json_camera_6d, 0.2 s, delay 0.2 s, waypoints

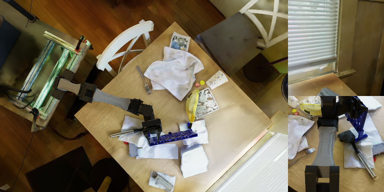R 52 246 1197, 20 98 -7, -98 19 -5, 42. Camera 1462, 0 -5 -100
{"arm": {"position": [0.052, 0.246, 1.197], "rotation": [0.038, -0.081, -0.996, -0.980, 0.194, -0.053], "gripper": 0.042}}

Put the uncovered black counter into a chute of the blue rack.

{"arm": {"position": [0.046, 0.204, 1.164], "rotation": [0.002, -0.101, -0.995, -0.981, 0.192, -0.022], "gripper": 0.042}}
